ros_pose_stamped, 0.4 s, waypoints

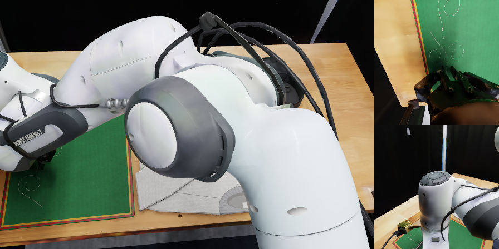R 468 494 20, -1 0 -100, -5 -100 0, 22. Camera -8 214 856, 57 -10 -81, -6 -100 8
pose: {position: {x: 0.4682, y: 0.4940, z: 0.0204}, orientation: {x: -1.000, y: 0.026, z: 0.004, w: 0.002}}
gripper: {position: 0.0221}

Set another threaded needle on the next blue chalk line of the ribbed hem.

pose: {position: {x: 0.4697, y: 0.4937, z: 0.0038}, orientation: {x: -1.000, y: 0.027, z: 0.003, w: 0.003}}
gripper: {position: 0.0223}
